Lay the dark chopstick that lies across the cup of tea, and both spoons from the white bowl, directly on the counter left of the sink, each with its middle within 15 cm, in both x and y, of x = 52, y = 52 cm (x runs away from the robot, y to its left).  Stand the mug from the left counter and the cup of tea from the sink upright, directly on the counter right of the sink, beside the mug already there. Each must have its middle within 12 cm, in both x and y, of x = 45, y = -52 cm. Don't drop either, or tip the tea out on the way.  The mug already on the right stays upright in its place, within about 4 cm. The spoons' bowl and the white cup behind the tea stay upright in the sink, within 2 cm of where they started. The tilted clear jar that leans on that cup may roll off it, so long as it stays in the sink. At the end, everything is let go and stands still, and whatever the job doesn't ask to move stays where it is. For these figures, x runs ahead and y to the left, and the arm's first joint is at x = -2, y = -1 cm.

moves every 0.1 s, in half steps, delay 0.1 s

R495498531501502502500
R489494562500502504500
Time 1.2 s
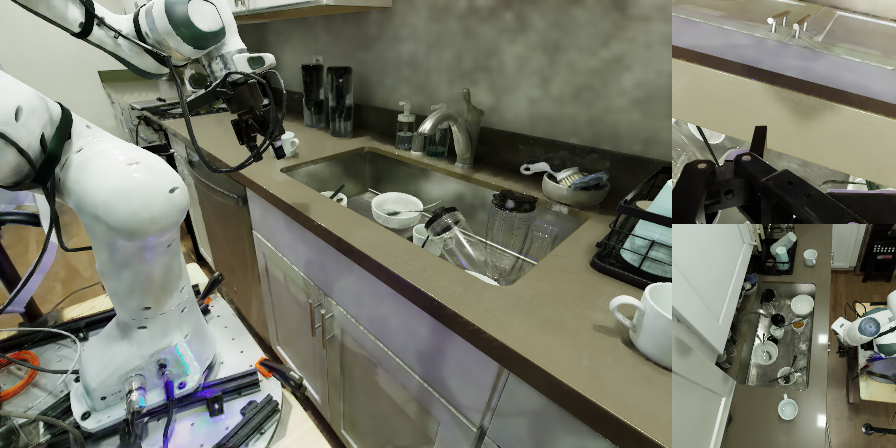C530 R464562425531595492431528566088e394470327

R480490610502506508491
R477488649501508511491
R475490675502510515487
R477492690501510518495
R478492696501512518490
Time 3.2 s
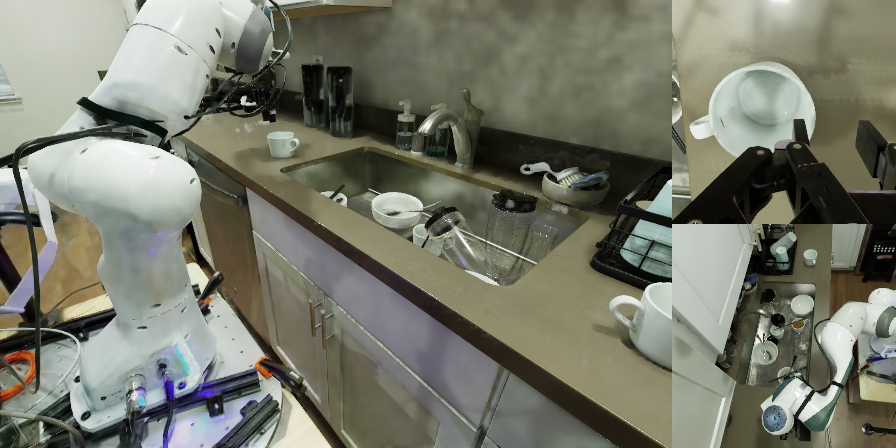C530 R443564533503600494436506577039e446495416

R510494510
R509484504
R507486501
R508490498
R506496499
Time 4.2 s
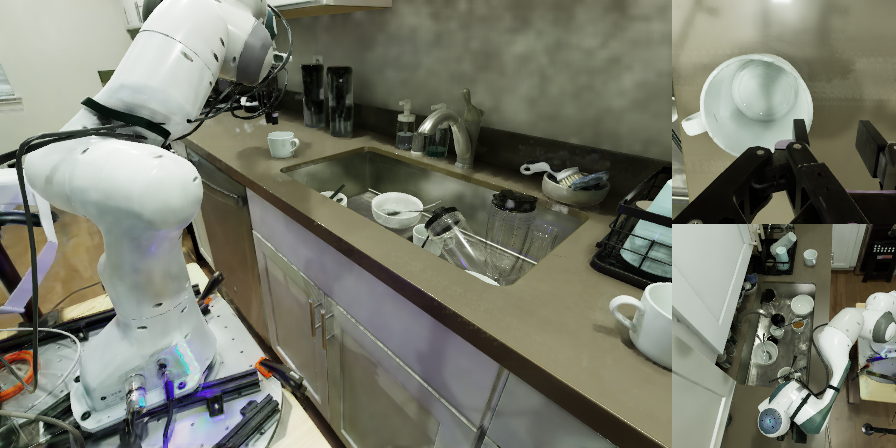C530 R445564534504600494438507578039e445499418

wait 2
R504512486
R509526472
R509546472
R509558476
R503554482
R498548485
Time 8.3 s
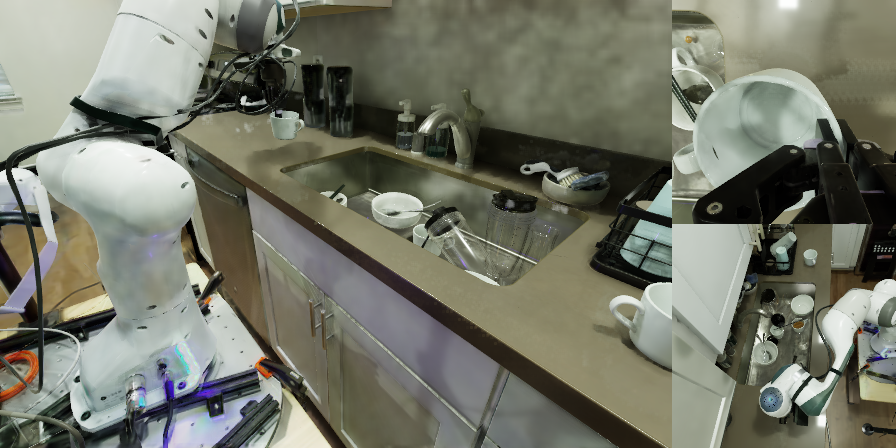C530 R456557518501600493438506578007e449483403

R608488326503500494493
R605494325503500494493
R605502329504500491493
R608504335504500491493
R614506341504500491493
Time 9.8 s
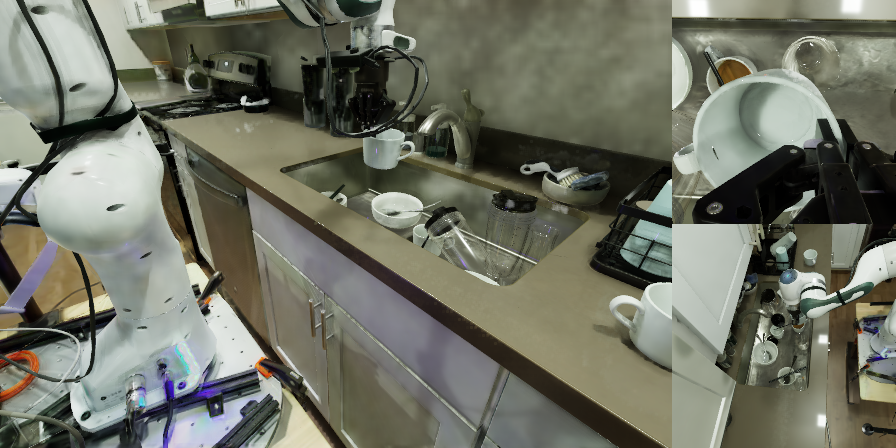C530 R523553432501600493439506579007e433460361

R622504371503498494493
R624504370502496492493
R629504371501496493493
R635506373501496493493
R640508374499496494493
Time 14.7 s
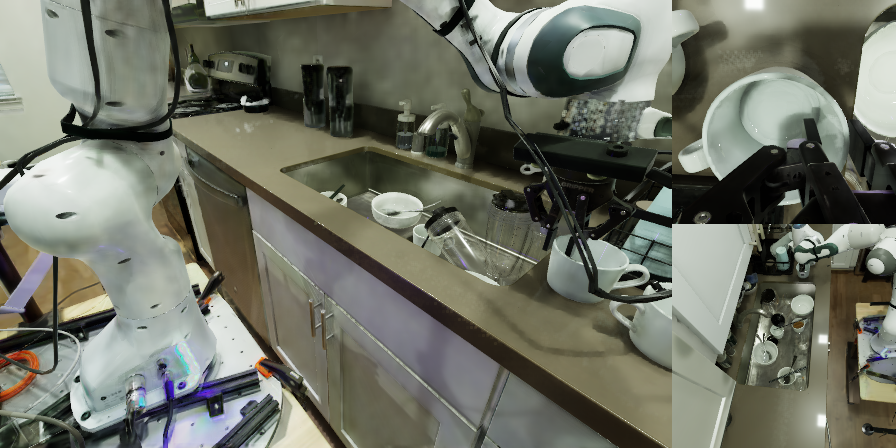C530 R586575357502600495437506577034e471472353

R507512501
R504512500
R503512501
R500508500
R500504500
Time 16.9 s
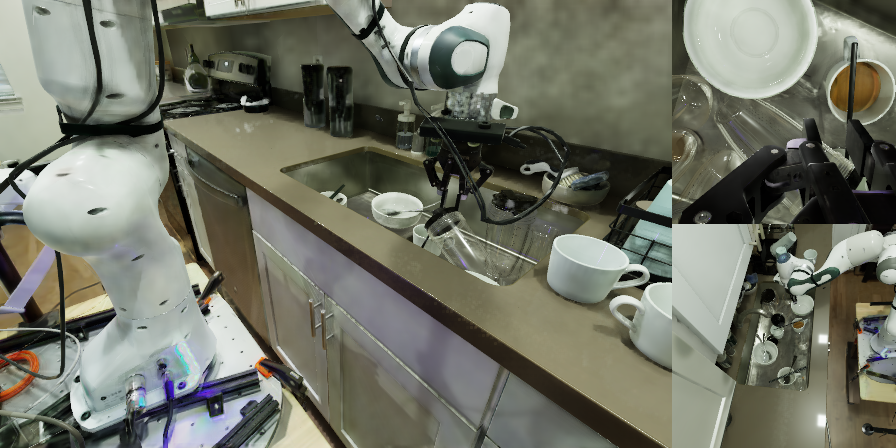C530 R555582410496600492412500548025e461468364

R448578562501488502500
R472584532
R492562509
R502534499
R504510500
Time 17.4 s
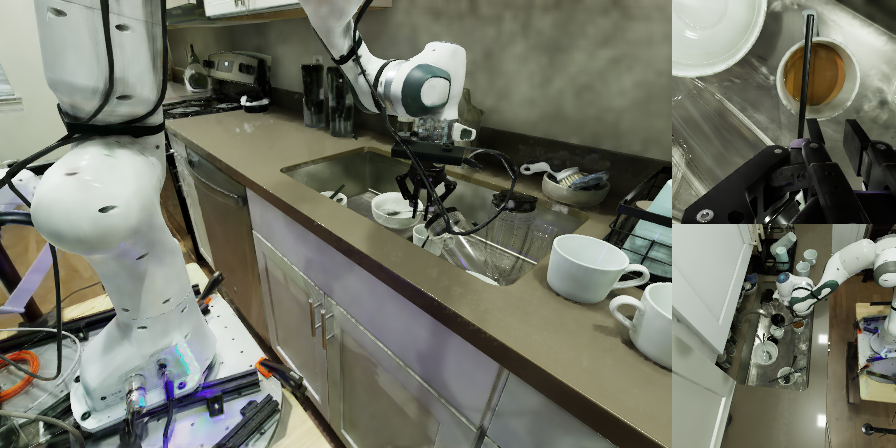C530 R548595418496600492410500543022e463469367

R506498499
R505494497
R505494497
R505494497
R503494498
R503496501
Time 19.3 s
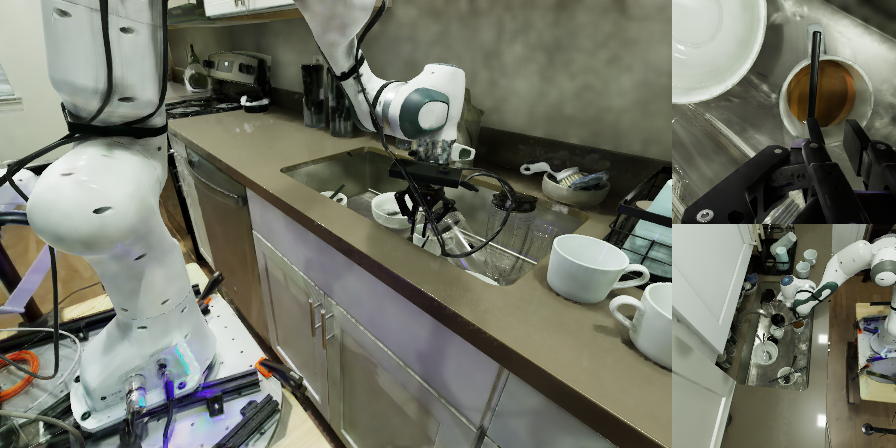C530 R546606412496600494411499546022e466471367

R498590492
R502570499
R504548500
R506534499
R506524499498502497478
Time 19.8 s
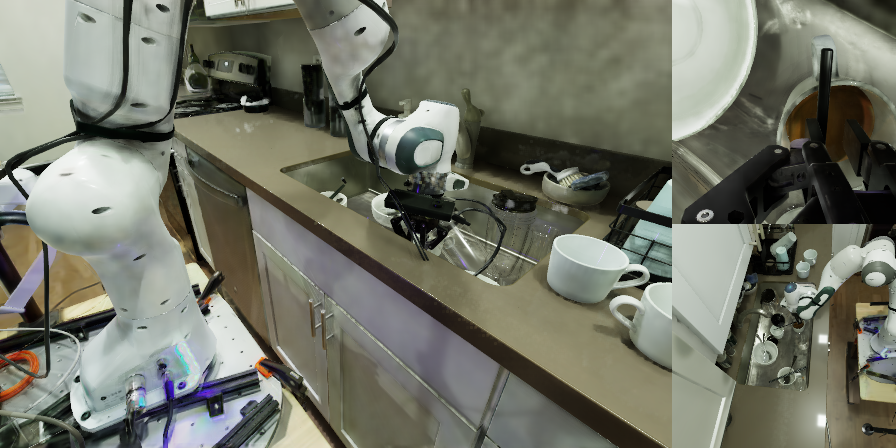C530 R545618412495600494412498547022e472475368

R506520499498502497478
R507518501498502497480
R505516501501502497490
R505514501501502497493
R505514501501502497493
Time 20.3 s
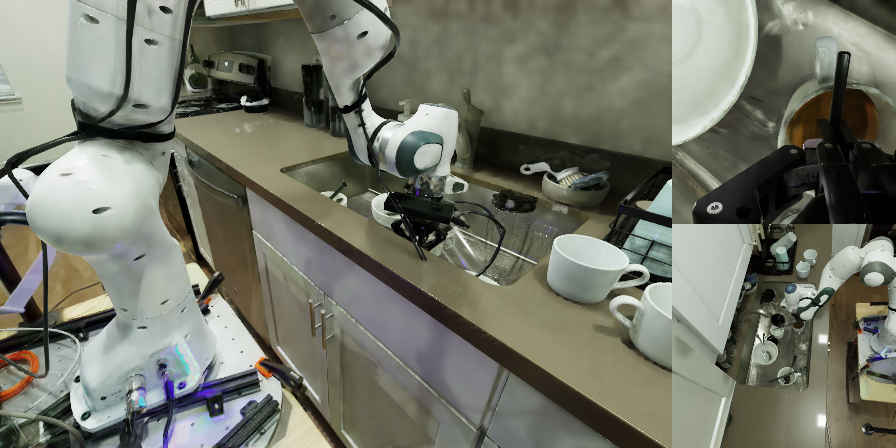C530 R545619411496600494412499547007e473476368

R505494501501502497493
R505476501
R491448500
R478422501
R457386501
R440360504
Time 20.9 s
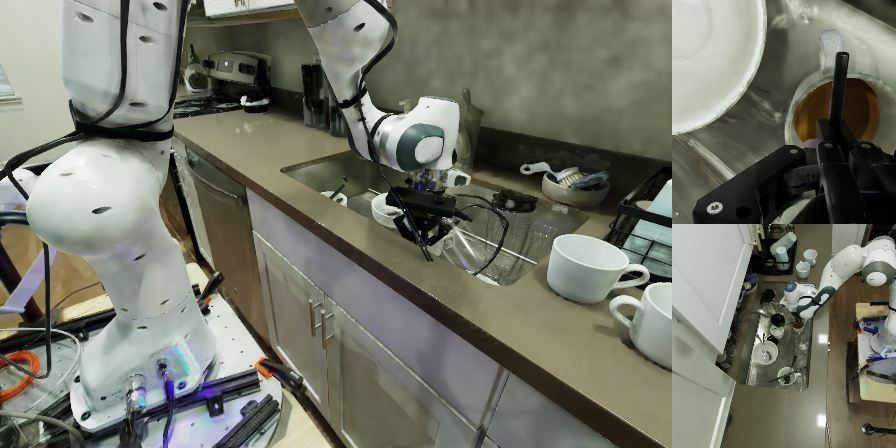C530 R546612412498600494412501548007e468473367

R432344506
R430338506
R435362503
R442390499
R454434496
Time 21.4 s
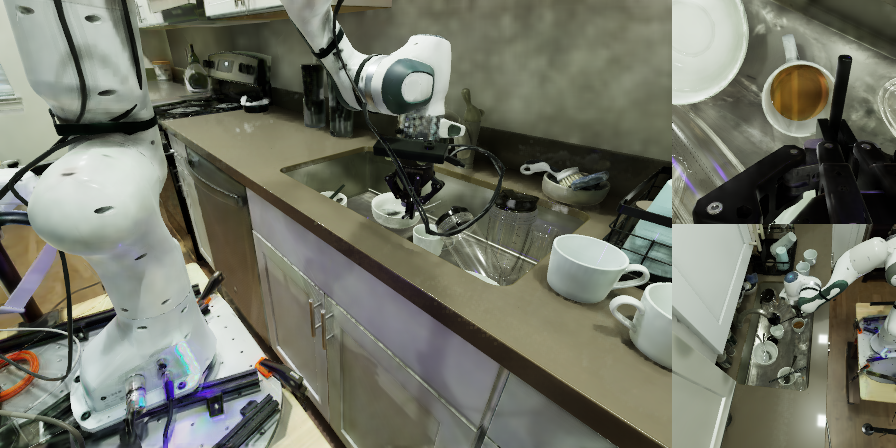C530 R539586415499600493413502549007e453464364

R465470495501496506493
R472492495501496506493
R476500498501496506493
R477498499501496506493
R479496500503496505493
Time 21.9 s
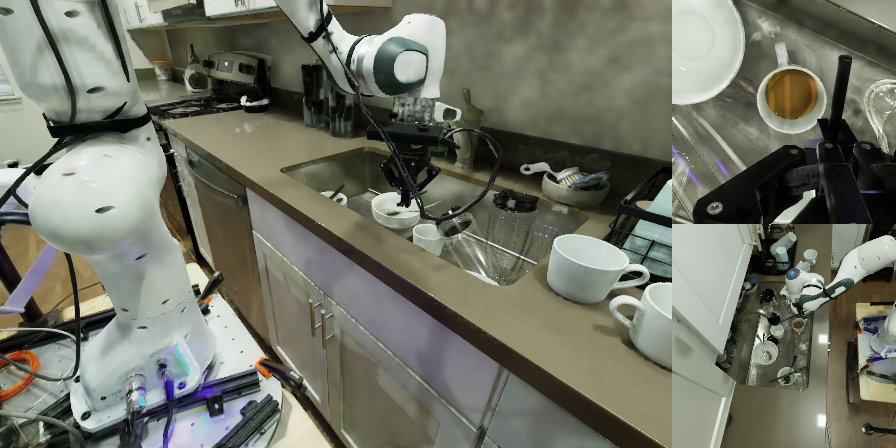C530 R537583414498600493413502548007e447463362

R482494501
R488494500
R492494498
R496496498
hold
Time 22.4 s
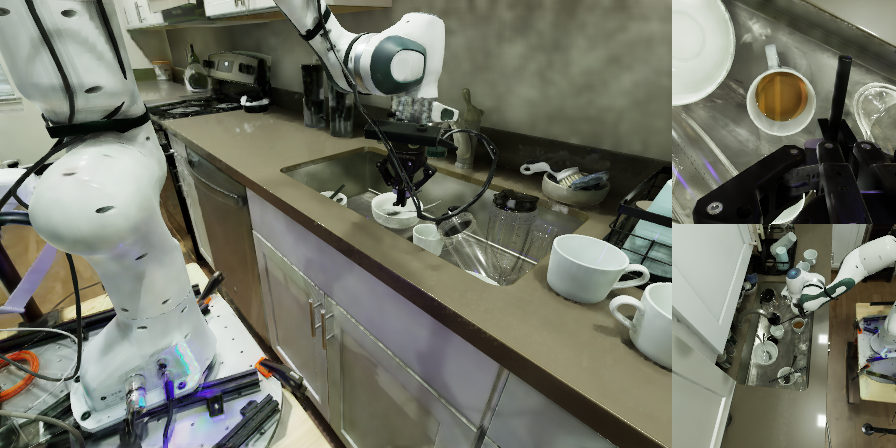C530 R535582414497600494412500547007e446462362

hold
hold
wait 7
R479500528501512497493
R456498553501526495493
R421494588504546491493
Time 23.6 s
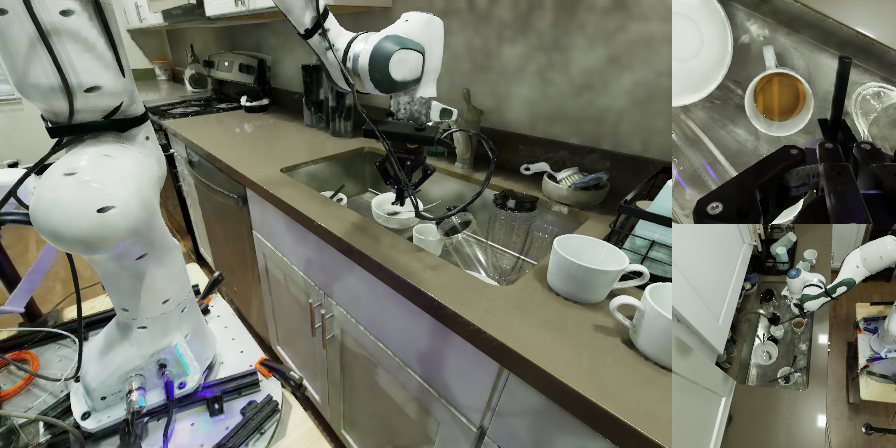C530 R533582416496600495414500550007e444462362

R397490614506558487493
R382486629508568482493
R378484629509572479493
R379484627509574479493
R382486625510576481493
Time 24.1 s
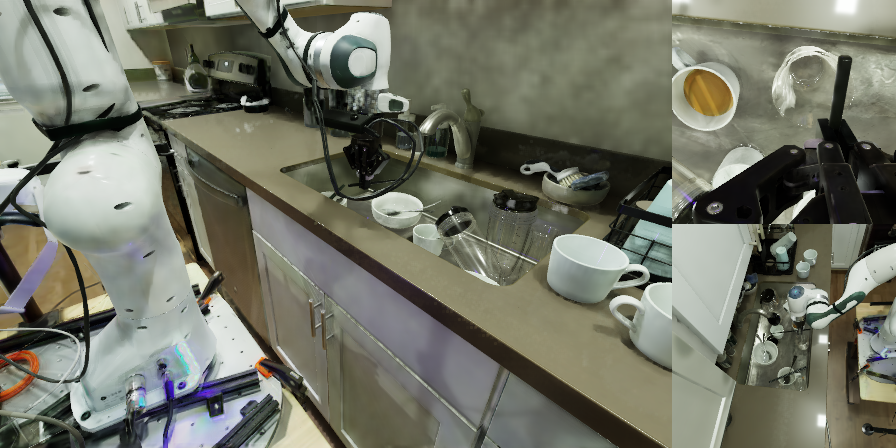C530 R511580440502600498439503579007e437461364

R387488624510576481493
R389490625509576479493
R393492628509574479493
R394492634510574481493
R395494643509572483493
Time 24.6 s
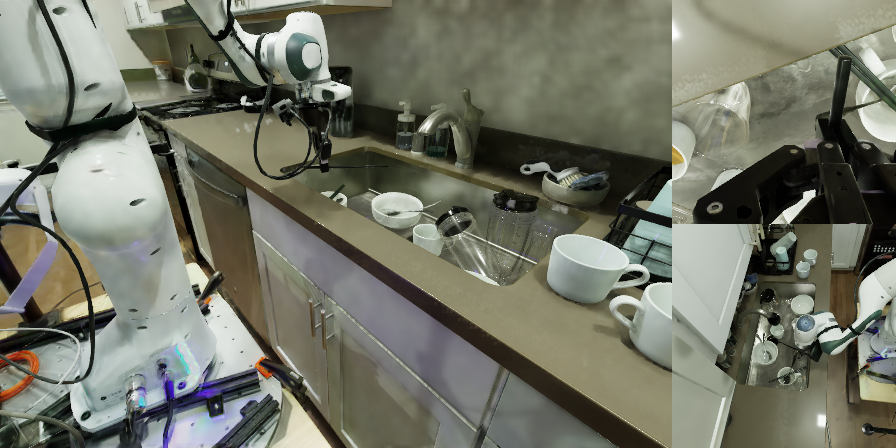C530 R487577463513599499481503598007e433461367

R396498649507572489493
R393502651504570495493
R394506653503570501493
R394508657501570502493
R393510660499570503493
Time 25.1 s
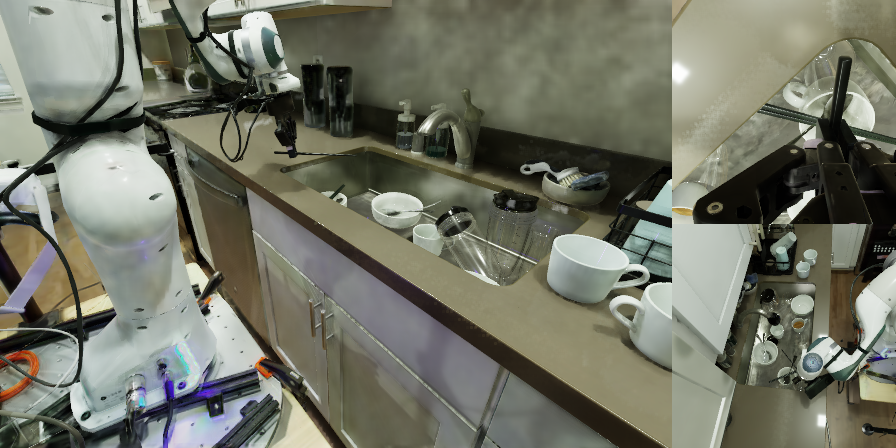C530 R463575487518598496523499597007e438466380

R391512661499570503493
R392516663499570503493
R394516662499570503493
R395518663498570501493
R404524654498566501493
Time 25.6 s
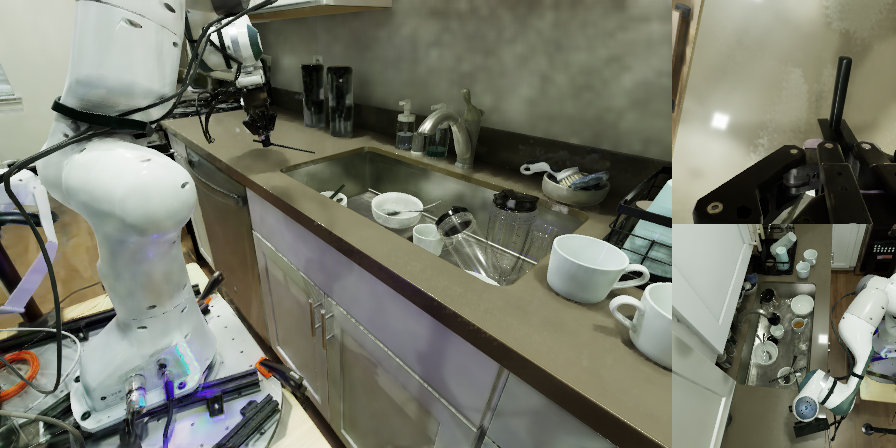C530 R439575512514599490559500581007e442480402

R413532646498562501493
R432548624500546500493
R452560606500530500493
R480560574499520498493
R500554548499514498493
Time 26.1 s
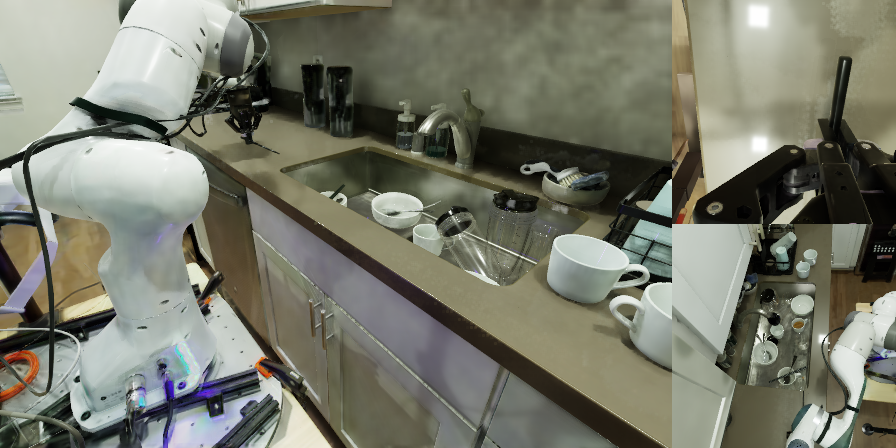C530 R423581531511599487575501566007e435499421

R512542530499512498493
R518530520502510499493e486530515
R519520512501510497493e487516510
R511514512502508499493
R507508512503504501521
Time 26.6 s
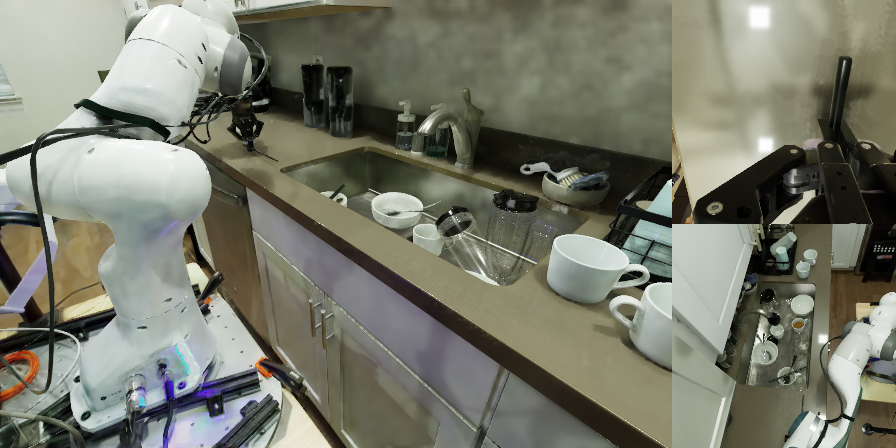C530 R424587533511598485577501563007e432507425

R505508513503504501521
R509508511503504501520
R509508511503504501512
R508510509
R506510510
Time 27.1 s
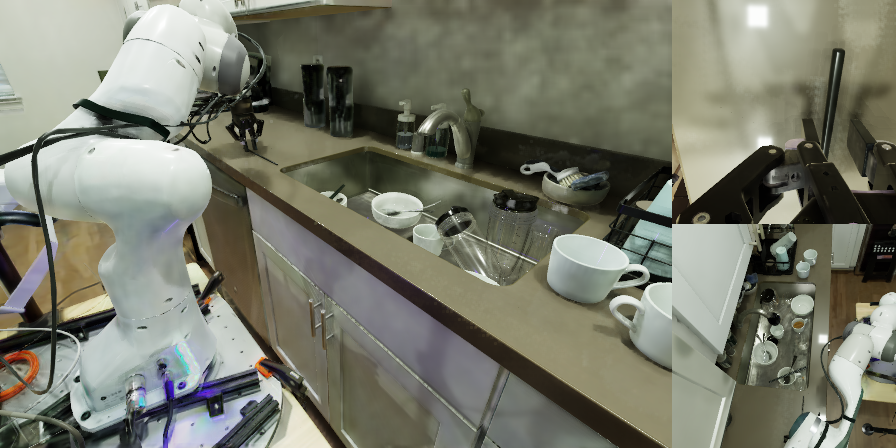C530 R424586533512598485578500563028e431507425

R506508510
R501508511
R499508507
R499506505
R499504503
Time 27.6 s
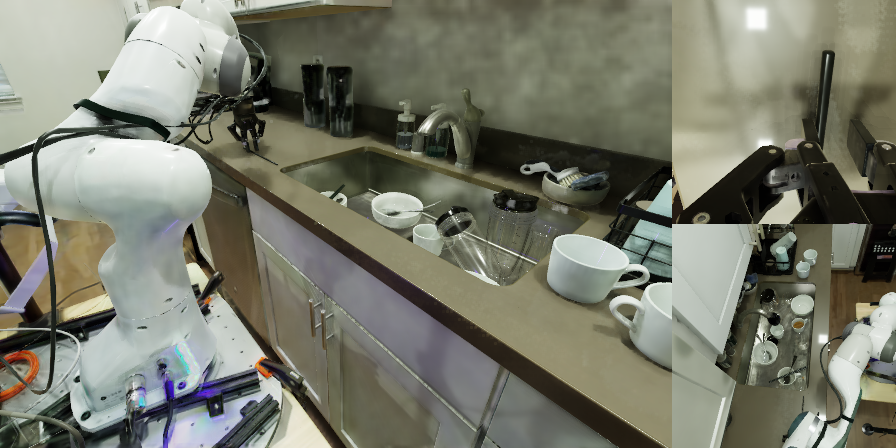C530 R425587534511598486578500562028e431508425

hold
hold
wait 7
R501470497
R503436498
R550432478499492498500
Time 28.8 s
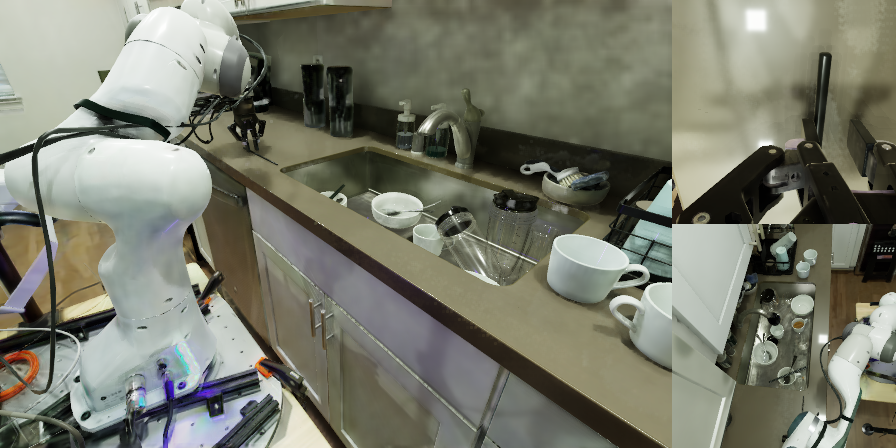C530 R425586535511599487579499562028e432507425

R596436454495484496500
R643452428491474492500
R673468408490470490500
R685476401490466487500
R682482396489464485500e549392417
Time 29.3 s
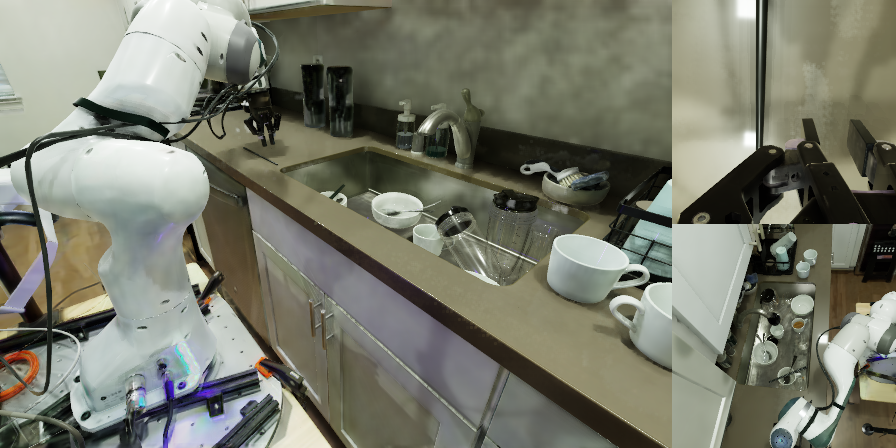C530 R447582530514598486572500569028e439500420

R676482393491464484500e538400416
R671482391490464483500
R668482391491464484500
R671480391491464484500
R672480393491462484500
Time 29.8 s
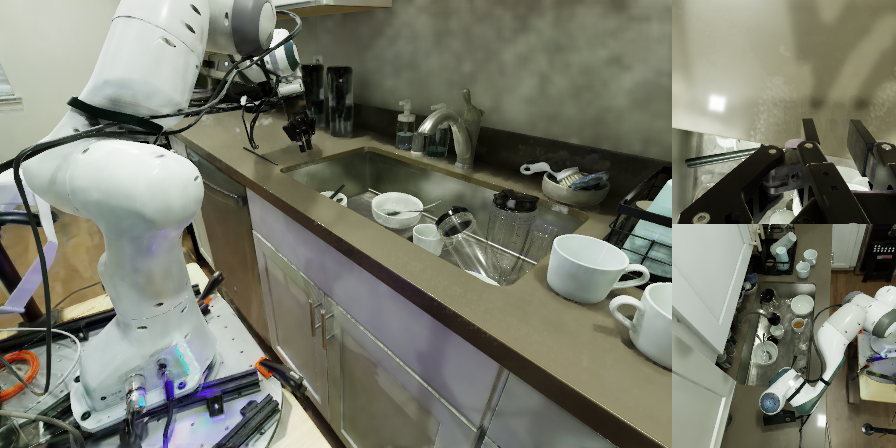C530 R481583517523596486559498581028e449490410

R670482394491462484500
R666482396491462484500
R663482398490464487500
R662482401490464487500
R661482403490464487500
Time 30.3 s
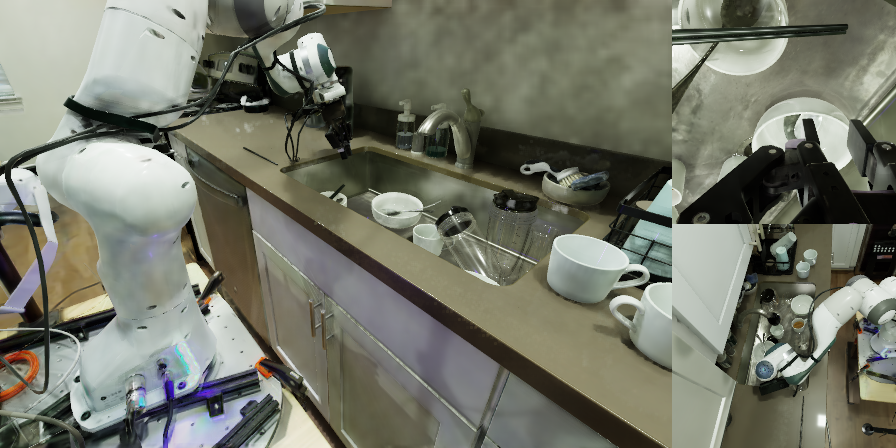C530 R515584502532594488543497590028e457485402

R661490406490464487500
R659496407490466487500
R656508411491470489509
R656516414491474489509
R646536426492476491511
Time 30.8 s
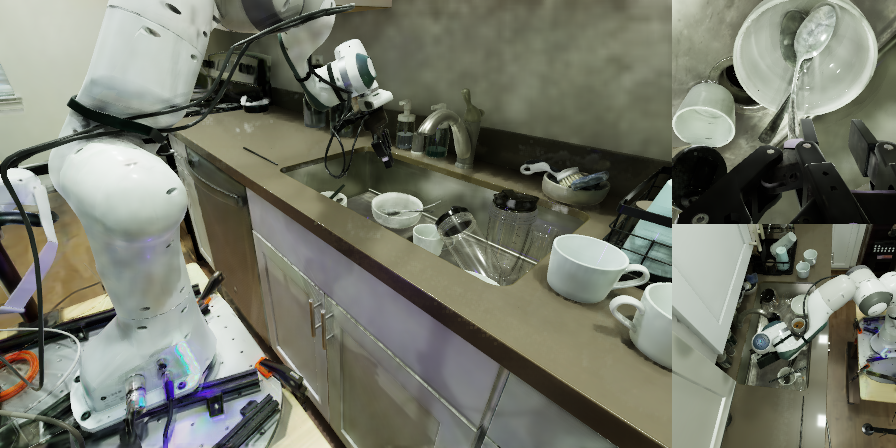C530 R547587487539592491528498596037e465486397

R636554436492478493500
R604564457493482495500
R578564476494488497500
R547538494495490496500
R527512503495490496500
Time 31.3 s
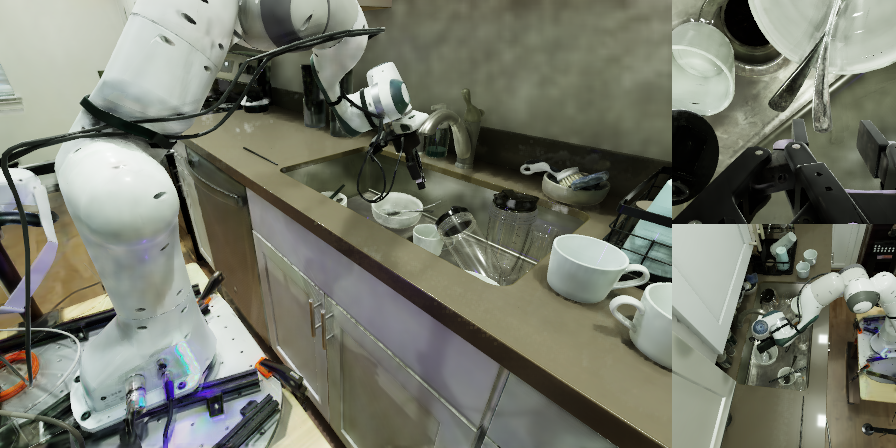C530 R565601478541591492523499597040e474491396

R516490504495492496500
R513478502495492496500
R512476500495492496500
R510478497495492496500
R506484494495494496500
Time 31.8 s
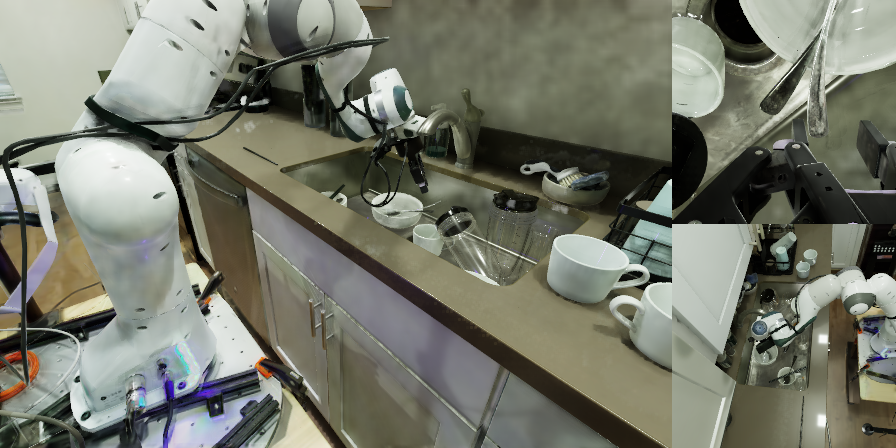C530 R567601479542590493520499598040e475494397

R501488493
R498492492
R496492493
R496494493
R495496491
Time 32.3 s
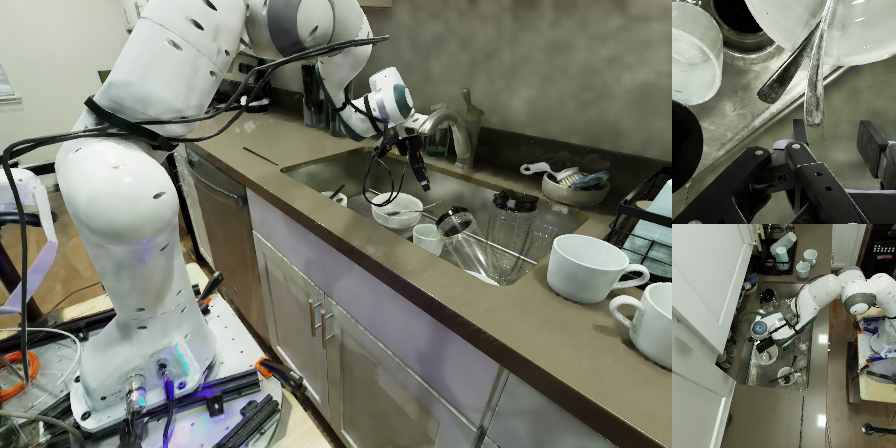C530 R568600479543590493518499598040e475494396

R493498492
R493500492
R494500494
R495500496
hold
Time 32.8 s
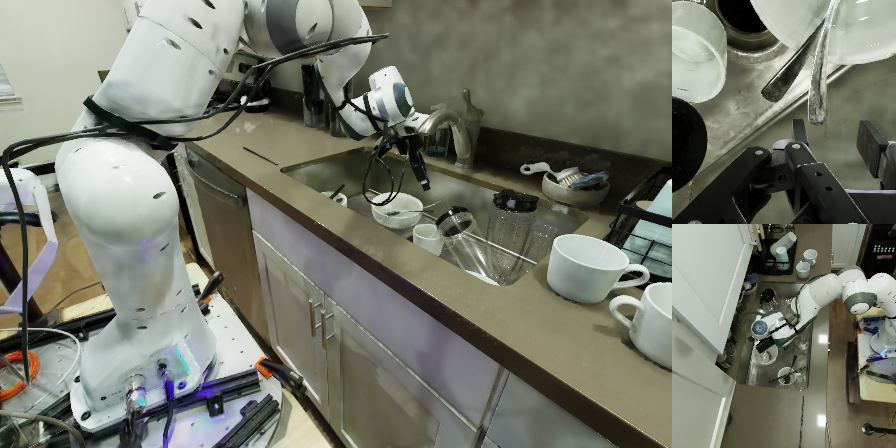C530 R568600478543590492519500598040e475493396

hold
hold
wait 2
R513532499502490496494
R526562497507480492494
R539590501508482493495
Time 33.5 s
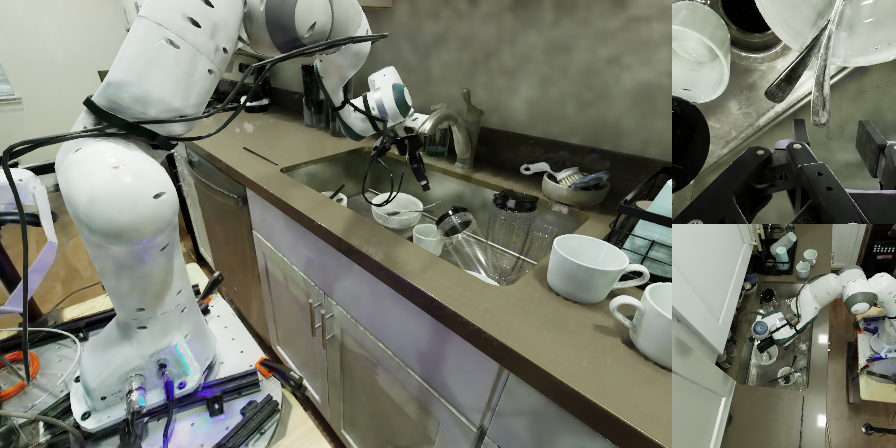C530 R568601478545589493515501599034e475494396

R553608500507488496500
R551594505508494498500
R546574515507496496500
R541548523507496496500
R535532526507498496500
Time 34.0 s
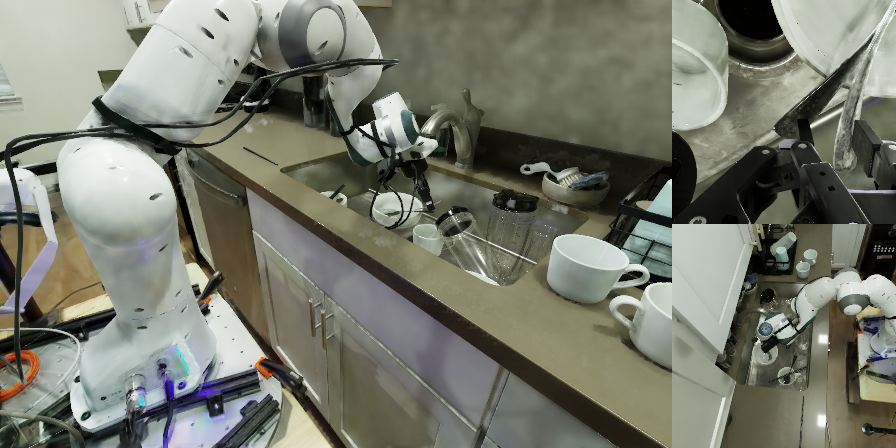C530 R572616475545589495511500599034e480499397

R533524525507498496465
R529522523507498496465
R527522519505498497468
R524520518505498497478
R523518517505498497488
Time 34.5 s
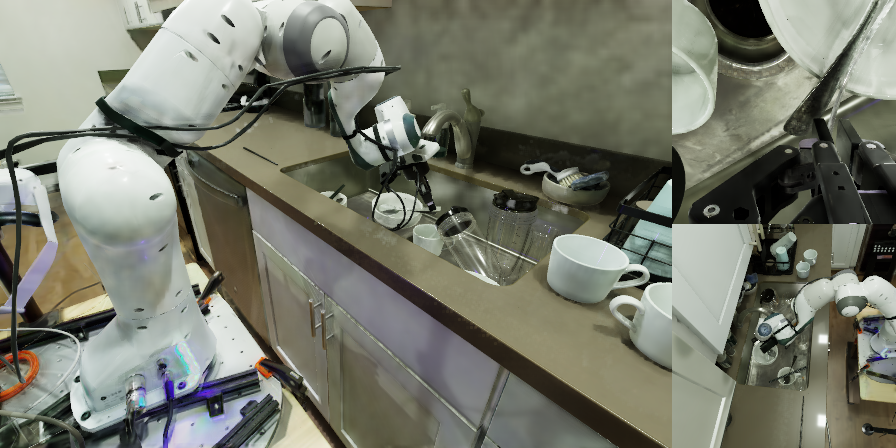C530 R574617476545589496511499599004e481501398

R521516516505498497500
R518492515505498497500
R511470515
R492434514503498501497
R476402514503498505497
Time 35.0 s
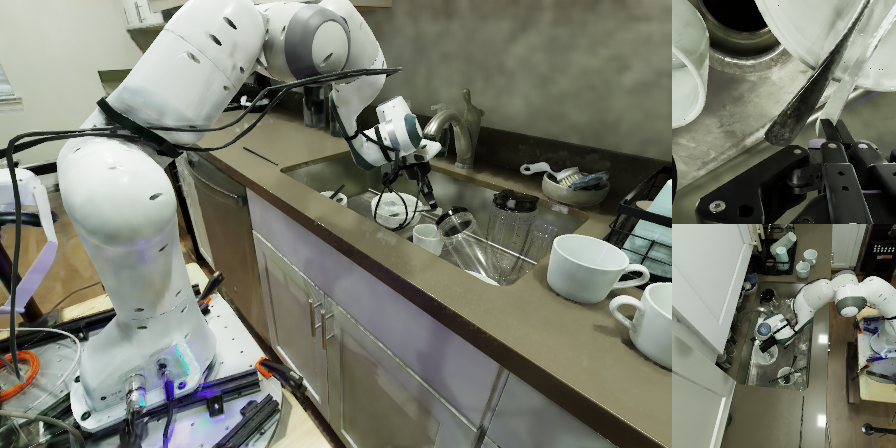C530 R576615477547588497511497599003e480501397

R444376518503498514497
R417362515501500522497
R408376509500500525497
R411398502498498524497
R435438491497498518497
